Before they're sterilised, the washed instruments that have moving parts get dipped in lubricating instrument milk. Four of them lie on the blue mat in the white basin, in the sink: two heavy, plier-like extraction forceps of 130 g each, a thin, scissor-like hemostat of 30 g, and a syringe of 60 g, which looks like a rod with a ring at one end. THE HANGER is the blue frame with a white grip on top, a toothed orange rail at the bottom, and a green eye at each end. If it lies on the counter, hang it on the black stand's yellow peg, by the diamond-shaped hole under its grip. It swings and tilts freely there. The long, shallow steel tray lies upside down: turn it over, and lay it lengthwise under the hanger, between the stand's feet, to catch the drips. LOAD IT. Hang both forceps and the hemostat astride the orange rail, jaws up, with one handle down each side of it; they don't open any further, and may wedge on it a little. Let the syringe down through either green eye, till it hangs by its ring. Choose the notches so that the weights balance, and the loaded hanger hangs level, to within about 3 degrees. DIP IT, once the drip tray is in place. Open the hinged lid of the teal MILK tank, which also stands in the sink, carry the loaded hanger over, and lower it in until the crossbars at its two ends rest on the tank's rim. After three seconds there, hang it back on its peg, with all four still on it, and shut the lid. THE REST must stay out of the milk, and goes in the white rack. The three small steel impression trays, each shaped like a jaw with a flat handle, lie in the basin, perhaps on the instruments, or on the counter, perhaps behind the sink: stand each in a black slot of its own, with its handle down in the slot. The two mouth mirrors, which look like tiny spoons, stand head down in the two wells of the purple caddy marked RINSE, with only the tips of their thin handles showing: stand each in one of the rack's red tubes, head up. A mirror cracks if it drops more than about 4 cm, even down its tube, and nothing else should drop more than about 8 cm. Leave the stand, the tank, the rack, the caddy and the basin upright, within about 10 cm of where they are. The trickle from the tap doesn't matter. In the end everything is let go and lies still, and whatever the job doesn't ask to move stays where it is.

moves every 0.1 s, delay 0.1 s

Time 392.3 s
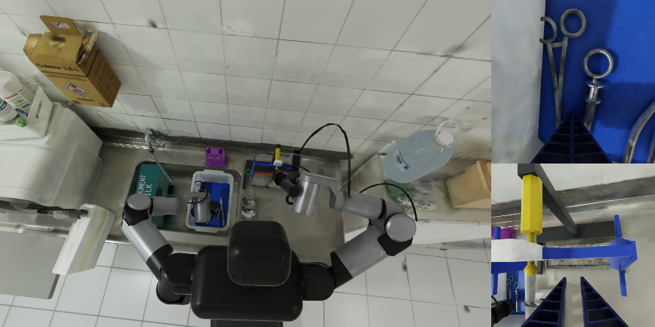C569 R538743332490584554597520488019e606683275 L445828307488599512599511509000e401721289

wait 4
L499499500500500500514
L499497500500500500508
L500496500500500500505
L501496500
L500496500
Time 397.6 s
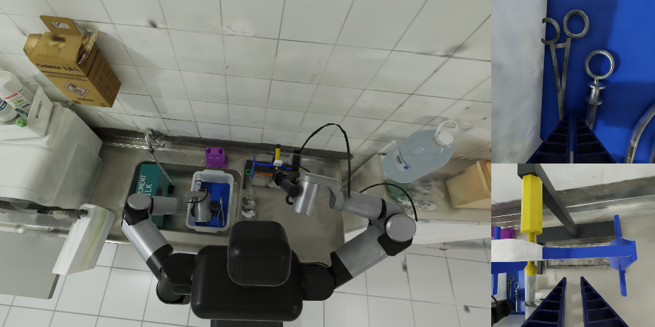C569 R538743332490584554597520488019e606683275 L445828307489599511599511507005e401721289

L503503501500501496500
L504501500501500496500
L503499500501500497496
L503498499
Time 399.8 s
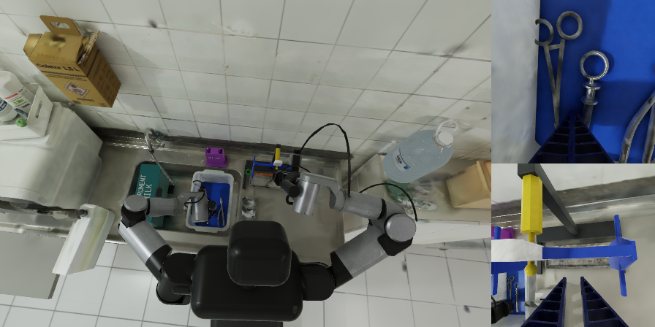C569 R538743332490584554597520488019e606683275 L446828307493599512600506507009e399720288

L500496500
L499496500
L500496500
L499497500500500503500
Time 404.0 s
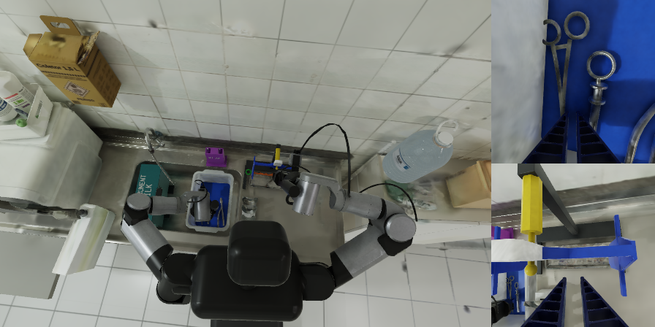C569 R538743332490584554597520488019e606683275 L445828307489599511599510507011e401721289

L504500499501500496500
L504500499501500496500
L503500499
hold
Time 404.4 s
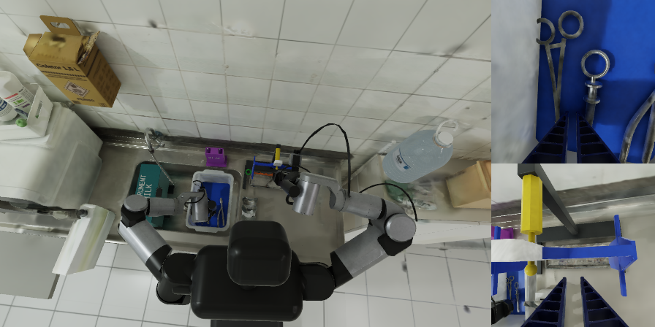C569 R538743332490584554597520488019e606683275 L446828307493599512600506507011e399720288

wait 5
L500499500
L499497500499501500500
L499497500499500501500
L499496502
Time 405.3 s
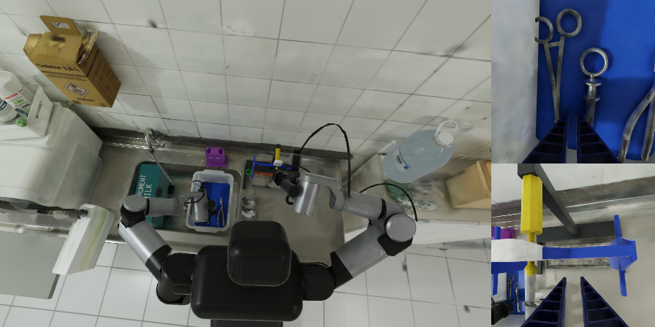C569 R538743332490584554597520488019e606683275 L446827307493599512600506506011e399720288

L499497501500500502500
L499497501
L499499499499500502500
L497499499498500503500
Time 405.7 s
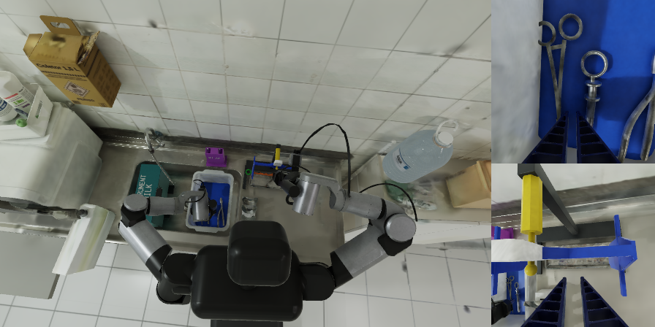C569 R538743332490584554597520488019e606683275 L446826307491599511599508506011e400720289

L496499500498500504500
L495499501499499505500
L495500501498499505500
L496500500498500504500
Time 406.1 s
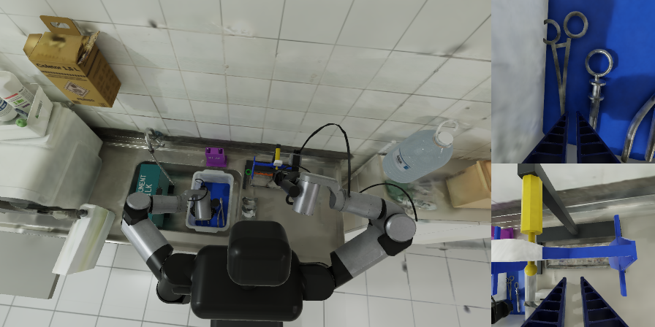C569 R538743332490584554597520488019e606683275 L445826307485599508599514507011e402720291

L495500501499500504500
L495500500499500504500
L496500501499499504500
L496500500498499504500
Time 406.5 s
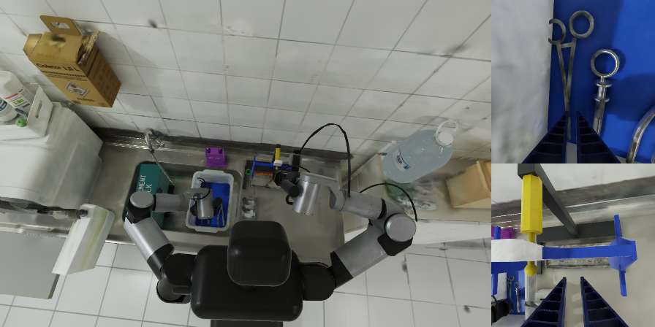C569 R538743332490584554597520488019e606683275 L443826307480598507598519506011e405721292

L495500500498500505500
L496500501499500503500
L498502501
L498503500
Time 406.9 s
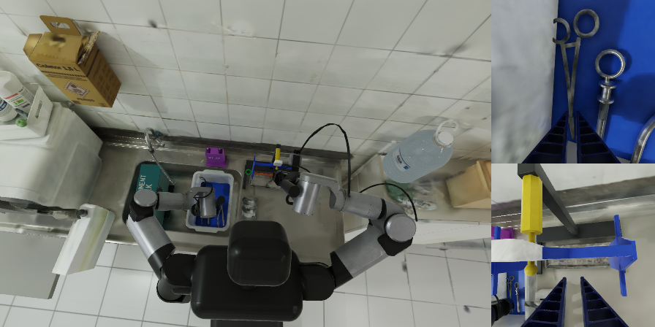C569 R538743332490584554597520488019e606683275 L442826307477597505597523506011e407721293

L497504500
L498504500
L498503500
L498503500
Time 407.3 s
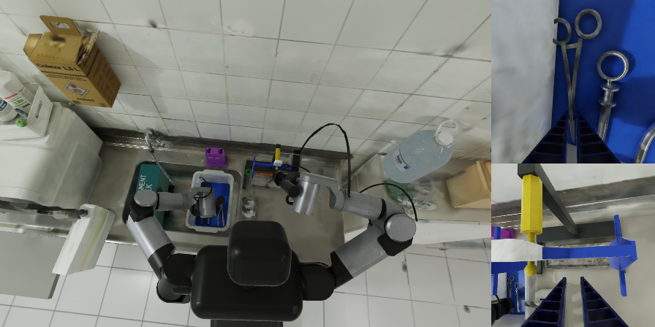C569 R538743332490584554597520488019e606683275 L442827307477597505597523506011e407722293

L498503500
L498504500
L498504500
L498504500
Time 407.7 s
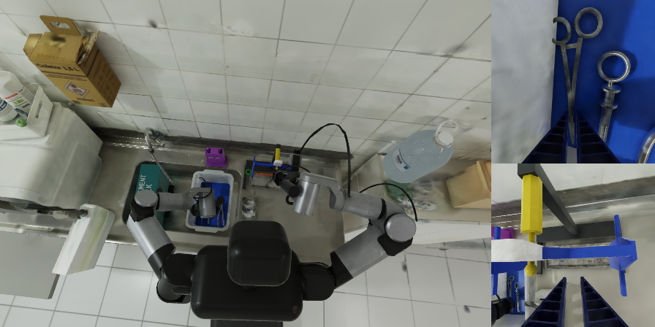C569 R538743332490584554597520488019e606683275 L442828307477597505597523506012e407722293

L500500500
hold
L500499500
hold
L499500500500500500488
L499501500500500500488
hold
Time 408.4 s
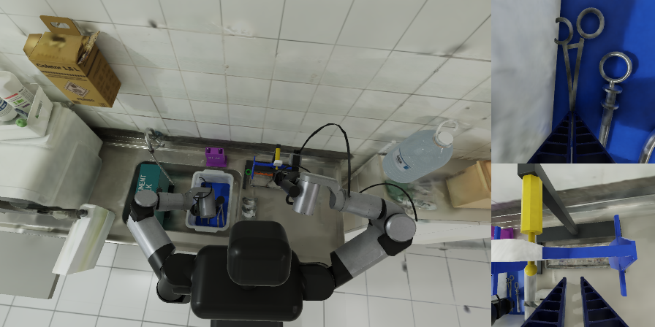C569 R538743332490584554597520488019e606683275 L442828307476597505597523506000e406722293

L499502499
L499502499
L499502499
L499502499
L499502499
L499502499
L499502499
L499502499
L499502499
L505493501501502496514
L511484502502504493508
L510486503503504493513
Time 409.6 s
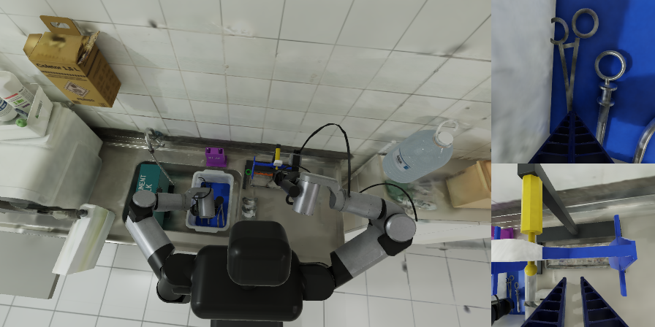C569 R538743332490584554597520488019e606683275 L443825307481598507598518504009e405721292

L508494503502503495508
L505499501501502496506
L505499501501502496500
L503499501501502497500
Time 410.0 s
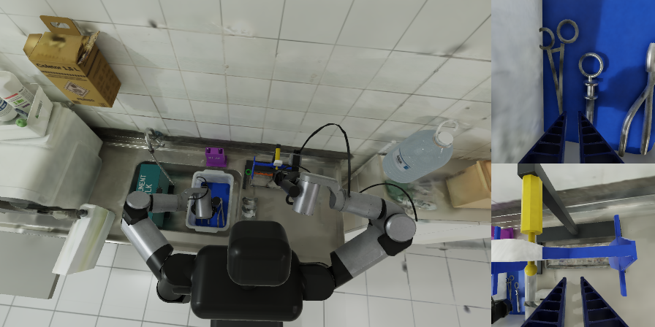C569 R538743332490584554597520488019e606683275 L446823308489599510599511501016e402718291

L503499502501501497500
L502499501501501498500
L502499501501501498510
L503499500501502497510
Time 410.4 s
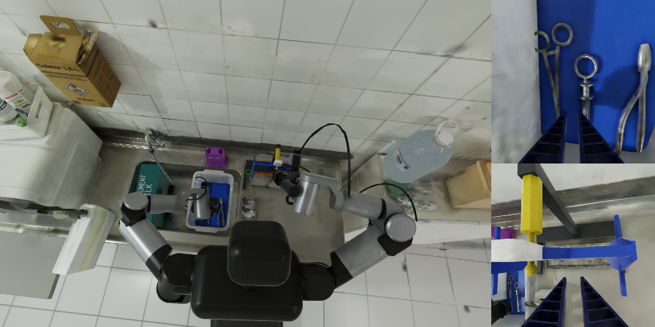C569 R538743332490584554597520488019e606683275 L448823309492599512600508499020e400717289

L502499501501502497506
L502499501501501498500
L503499501501501498500
L503499501501501497500
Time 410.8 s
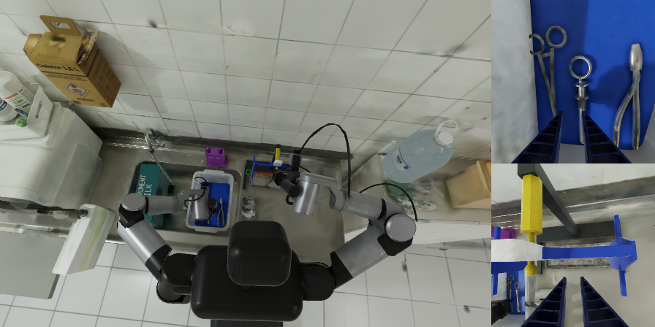C569 R538743332490584554597520488019e606683275 L449823309496599514600504497025e399717288

L503499501501501497500
L502499501501502498500
L503499501501502498500
hold
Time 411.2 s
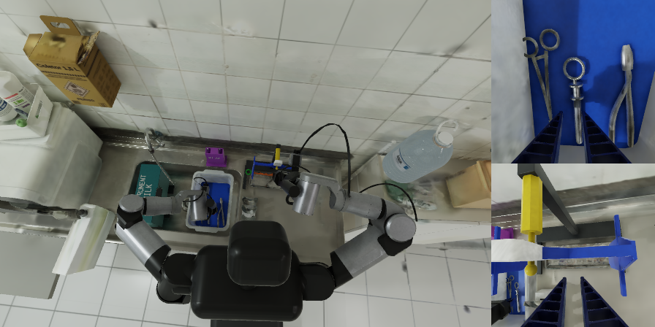C569 R538743332490584554597520488019e606683275 L450822310500599515600500495025e398716287

hold
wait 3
L500502500
L501503500500499499500
L501503500500498500500
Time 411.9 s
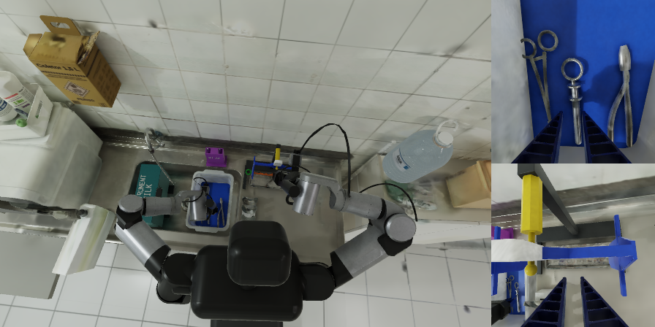C569 R538743332490584554597520488019e606683275 L450823310501599515600500495025e398717287

L500503501500497500500
L501503501
L500504501500498500500
L501504501
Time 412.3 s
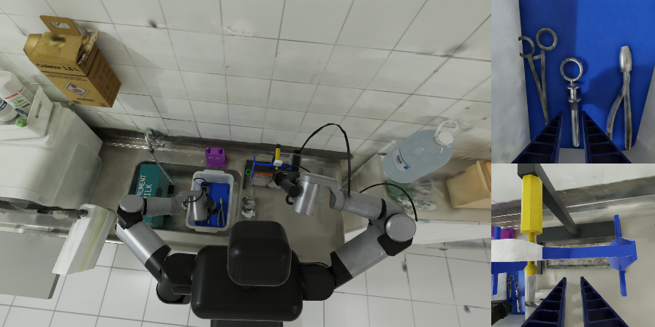C569 R538743332490584554597520488019e606683275 L451824310501599515600499497025e398718287

L500503501500498500500
L500503501
L500504501
L501504501500498500500
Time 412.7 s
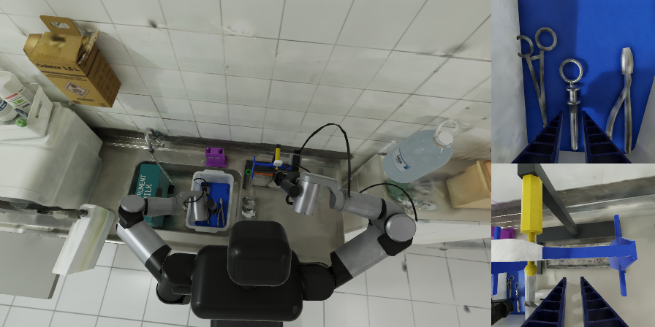C569 R538743332490584554597520488019e606683275 L451825310501599515600499499025e398719287

L500504501
L499504501
L499503501
L500504500
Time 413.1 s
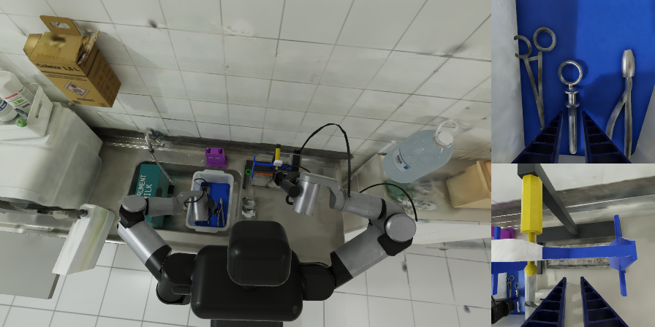C569 R538743332490584554597520488019e606683275 L451826310501599516600499500025e399719288

L500504500
L499504500
L499504501
L499504500
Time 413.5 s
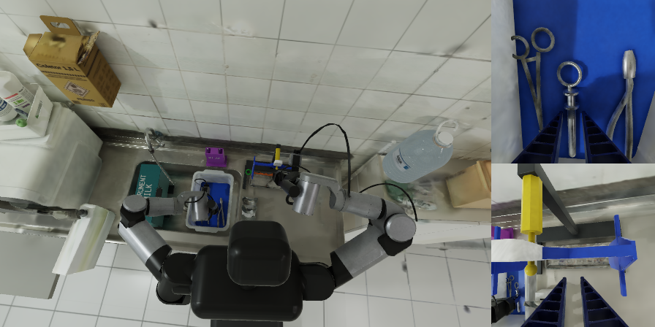C569 R538743332490584554597520488019e606683275 L452827310501599516600499500025e399720288

L499504500
L499504500
L499505500
L499505500
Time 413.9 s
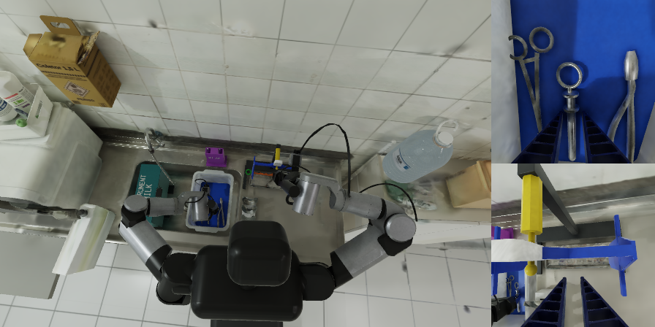C569 R538743332490584554597520488019e606683275 L452828311501599516600499500025e399721288

L500500500
hold
L500500500
L500499499
hold
L500499500500500500475
L499499500500500500475
L499500500500500500487
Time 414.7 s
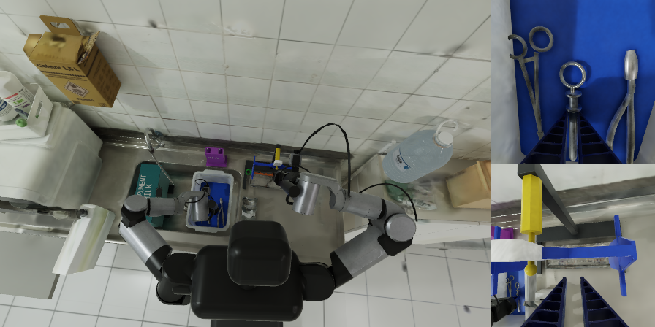C569 R538743332490584554597520488019e606683275 L452828310501599516600499500010e399720288

L500500500500500500491
L500500500500500500491
L500500500500500500491
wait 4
L500479498
L499458497
L501447500
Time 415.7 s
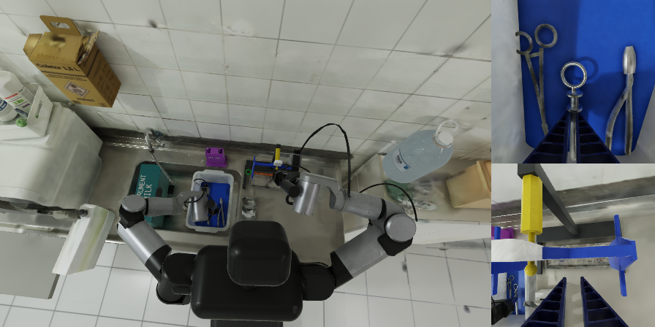C569 R538743332490584554597520488019e606683275 L451820309500599515600499501010e398716287

L502447499
L502447501
L502448502
L506448506
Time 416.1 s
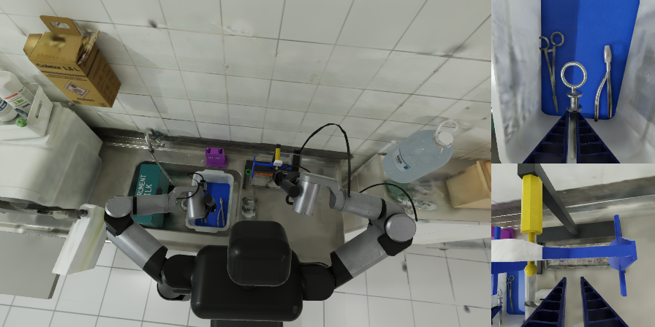C569 R538743332490584554597520488019e606683275 L451801309501599515600499501010e395704285

L509449509
L514451516
L518454520
L521456523
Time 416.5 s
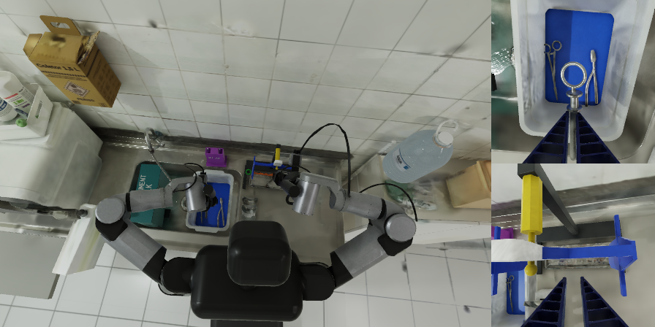C569 R538743332490584554597520488019e606683275 L456779313501599514600499500010e397694285

L522456524
L514474516
L505491507
hold
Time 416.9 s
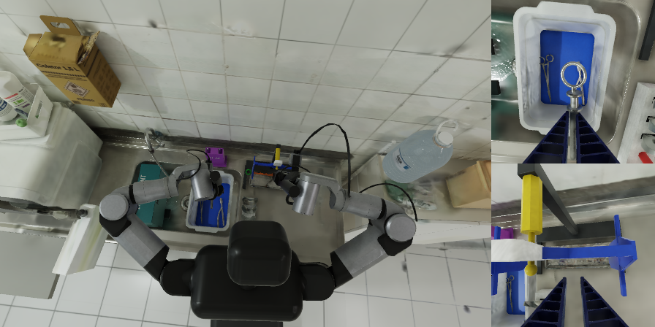C569 R538743332490584554597520488019e606683275 L462768319501599516600499500010e401691288

hold
L503499500500502499491e500501500
L511495498501507497491e499503500
L523489496502515493491e498506501
L533483492503522490491e498509501
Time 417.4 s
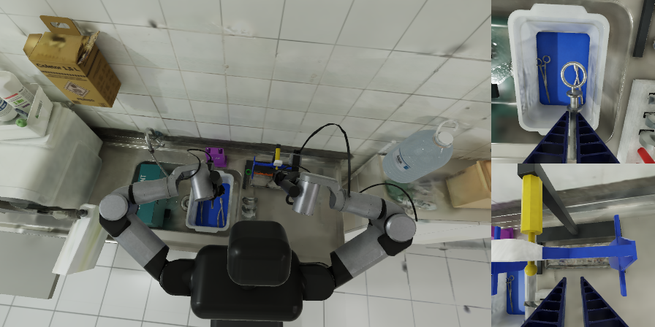C569 R538743332490584554597520488019e606683275 L466766318507598517599494489010e401692288

L539478490505526488491e497511501
L542472489508529487491e497512500
L541467488511531486491e496514499
L538462487514531486491e494515498
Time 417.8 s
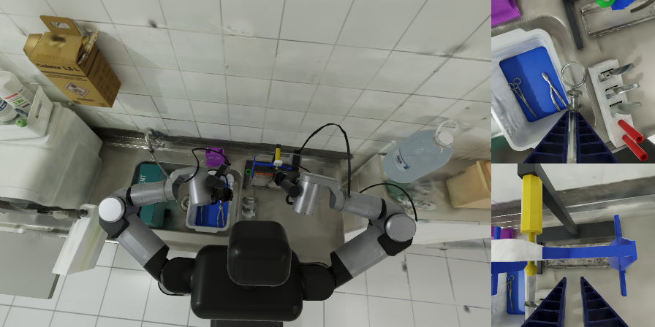C569 R538743332490584554597520488019e606683275 L483755314532593519583482447010e399697288

L533460487516530486491e494515497
L528459487517528487491e493515496
L522461488517524489491e494514496
L516464490517521490491e494513496
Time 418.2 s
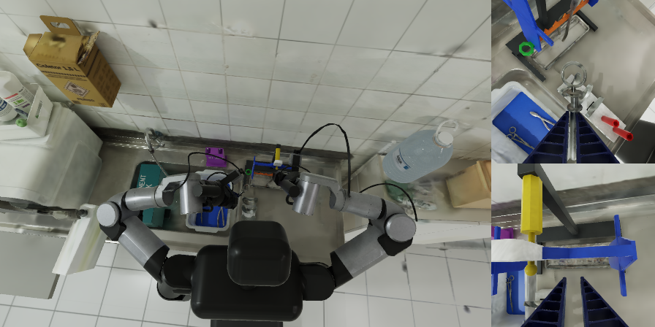C569 R538743332490584554597520488019e606683275 L495738309556580522551487415010e397702287

L511470492516517492491e494511495
L507478495512511494491e495508496
L504486496507506496491e497505497
L501494498502503498491e499502499
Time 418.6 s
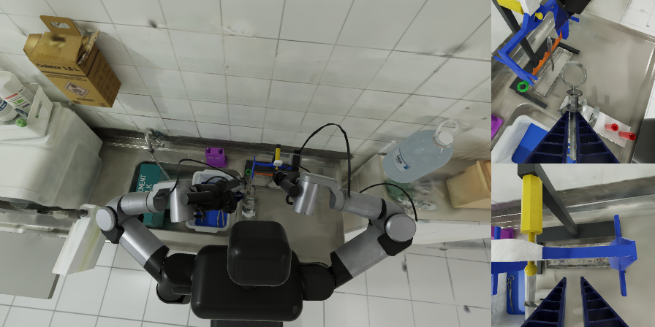C569 R538743332490584554597520488019e606683275 L498729307567570524535499406010e395705285

hold
hold
hold
hold
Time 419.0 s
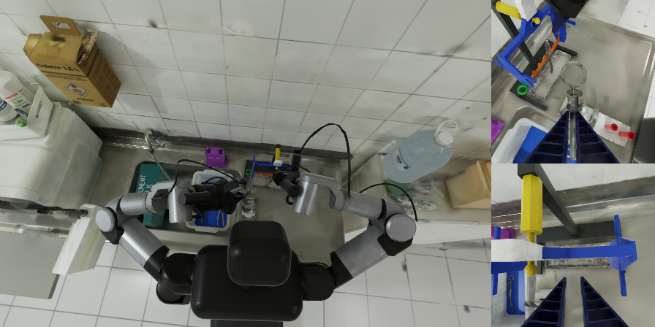C569 R538743332490584554597520488019e606684275 L498728306567570523533499406010e395706285

hold
R499501499499499500500e500501501
R496503496495497501500e499503503
R491504492491495502500e498505505
R486503488488493504500e497507507
R481500484485490507500e497510508
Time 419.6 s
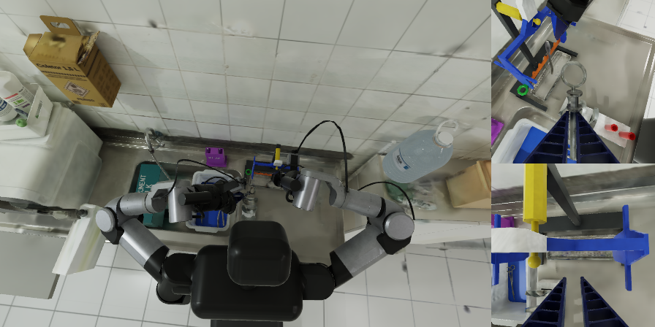C569 R535745328484589542598521493019e606685277 L498728307568570523533499406010e395706285

R476495481483487511500e497512509
R472489480483485514500e497513509
R469482480484484517500e497515509
R468474480485484521500e497516509
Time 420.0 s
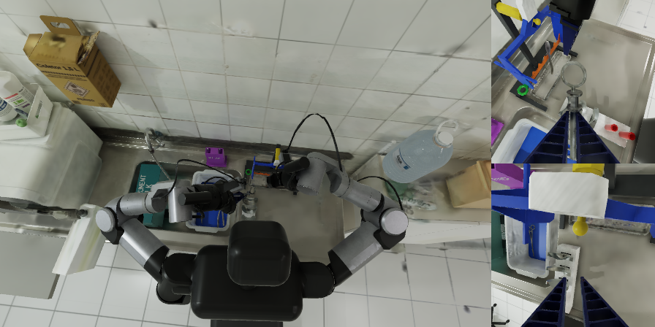C569 R523741318460591513592539508019e604690280 L498728307568570523533499406010e395706285

R470467483488485523500e498516508
R474463487491486524500e498515507
R479462491493487523500e497514506
R486465495494490520500e497512505
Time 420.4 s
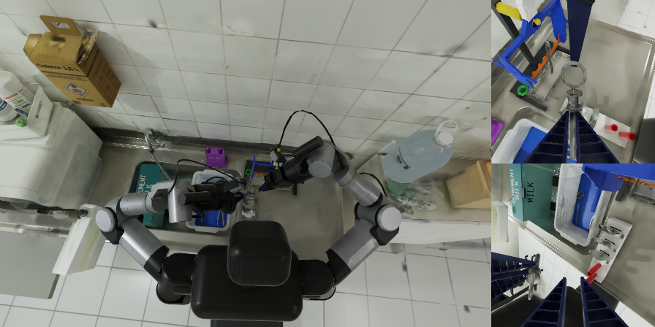C569 R512726311432572488570569519019e603696283 L498728307568570523533499406010e395706285

R491472498496494516500e498509503
R495483500498497510500e500506501
R497492500500499504500e499503501
R499498500
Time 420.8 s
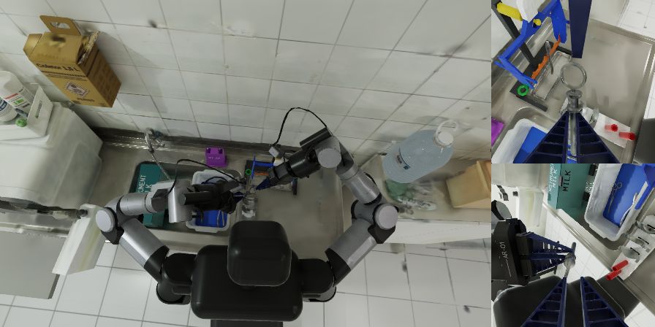C569 R509718310423561481557579520019e603699284 L498728307568570523533499406010e395706285

R499500500
hold
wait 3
R498500500495504496500
R496500499491508492500
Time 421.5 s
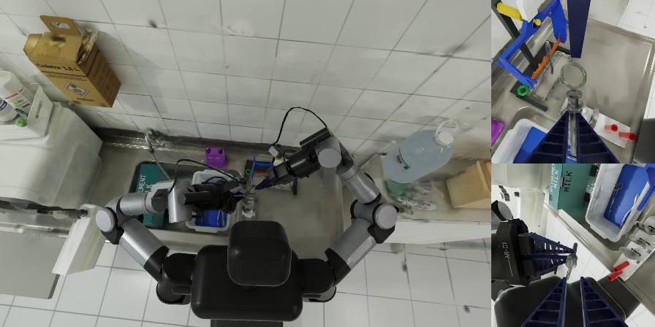C569 R509718310424562481560579516019e602698285 L498728307568570523533499406010e395706285

R496499499490509491508
R496499499490510491508
R494503499494507494507
R492506498498502497500
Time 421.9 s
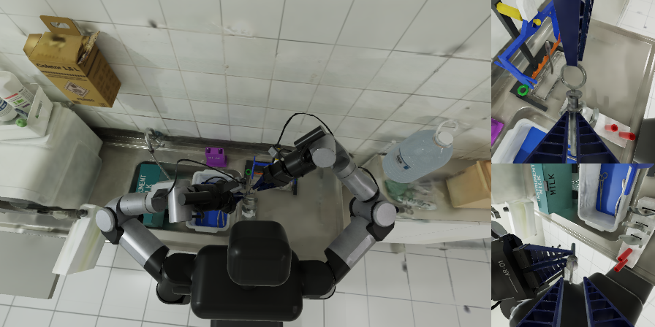C569 R507718310429568482569572497027e600695286 L498728307568570523533499406010e395706285

R492507497499501498500
R493504498
R495503498499501499500
R495503498
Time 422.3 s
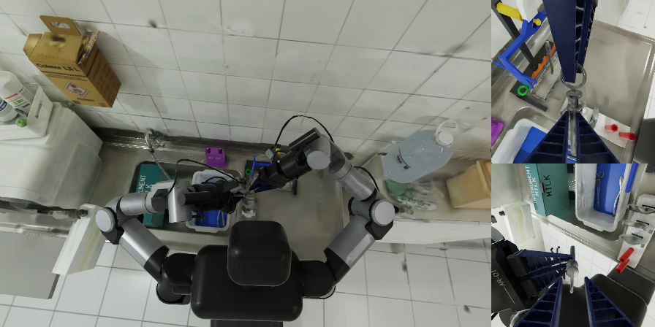C569 R505721309430569482571570495028e599695287 L498728307568570523533499406010e395706285

R495503499499501499500
R495503499
R496503499
R497502499500500499472
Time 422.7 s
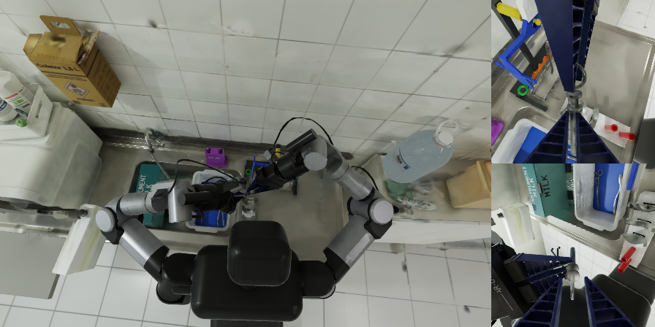C569 R503722309430569482571570493028e598695287 L498728307568570523533499406010e395706285

R499500499500500499472
R499499500500500500486
R500499500500500500491
R500499500500500500491
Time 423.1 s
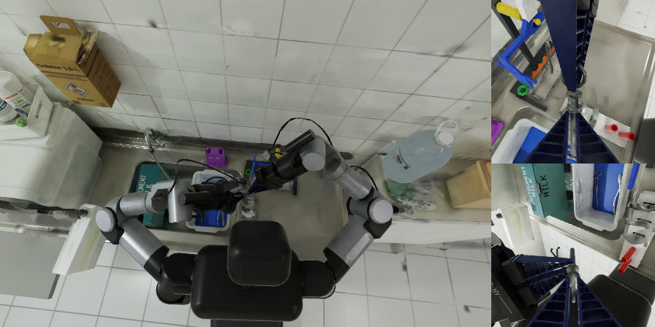C569 R503723308431570482572569493011e598695288 L498728307568570523533499406010e395706285

R500499500500500500491
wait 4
L500501500501499500514
L500501500501499500514
L500500500500500500511
hold
hold
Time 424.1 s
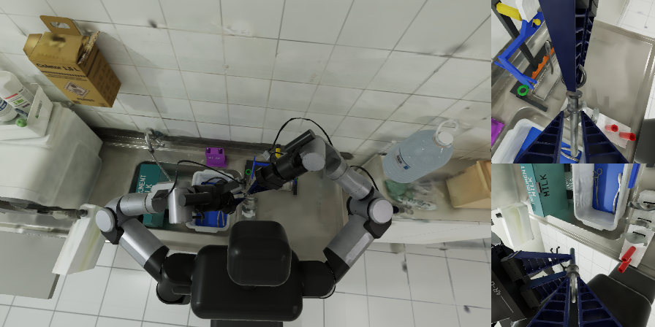C569 R503722308431570482572569493011e598695288 L498728307568570524533500406023e395706285

hold
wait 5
L493493499e497496497
L481478494e490491489
L478474494e489489487
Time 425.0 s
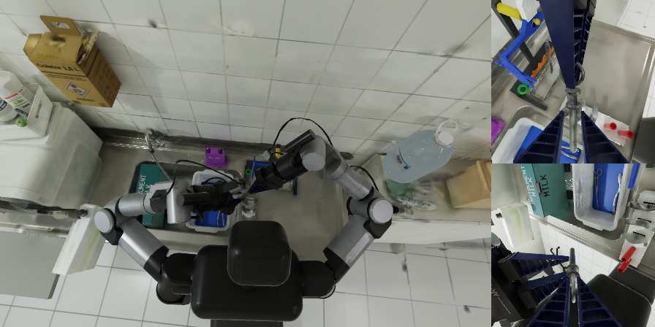C569 R503722308431570482572569493011e598695288 L494725305567570523533499406023e393705283

L489484498e494494493
L497496500
hold
hold
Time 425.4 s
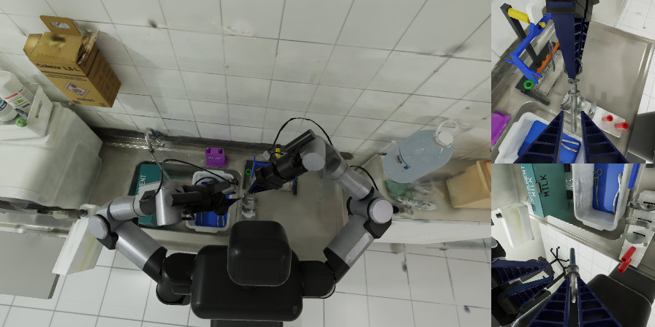C569 R503722308431570482572569493011e598695287 L492721304568570524533500406023e391703281

hold
R502501501500501499491e502500499
R509504502499505497491e505499496
R519507504497509493491e509497491
R528511505494514489491e512495488
R536514506493518487491e515494484
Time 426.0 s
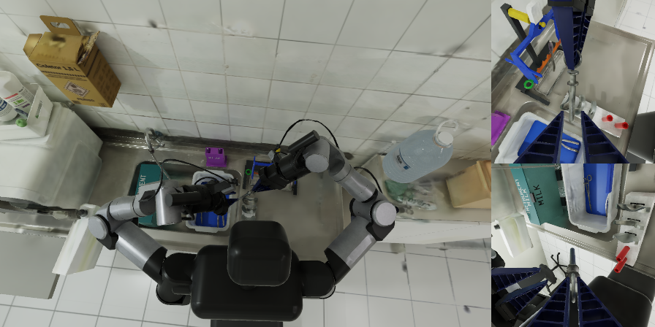C569 R509725311435575488576562479011e602694284 L492721304568570524533500406023e391703281

R543515506493521486491e518494480
R548516505492524484491e518493478
R551515503493527484491e518492476
R554514502493529484491e517492473
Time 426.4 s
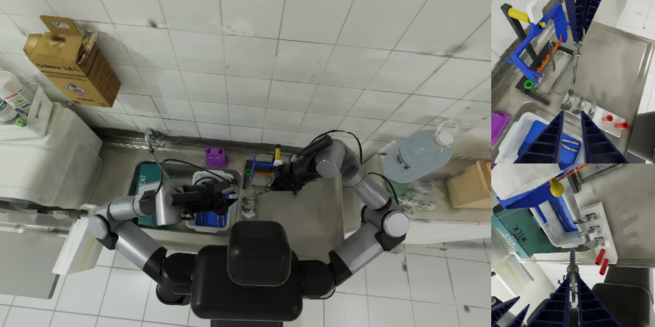C569 R529731314451587500573541445011e608690276 L492721304568570524533500406023e391703281

R554512500493529485491e515492474
R552510498494528486491e513492474
R548508496496526487491e511492476
R543507495497524489491e509493478
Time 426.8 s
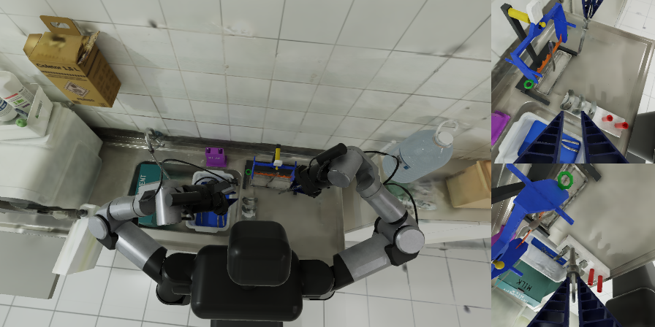C569 R551734315472596509549523416011e614687266 L492721304568570524533500406023e391703281

R536505495498520491491e507495481
R527503495498515493491e504496487
R515502496499508496491e502497492
R506502497499502498491e501499497
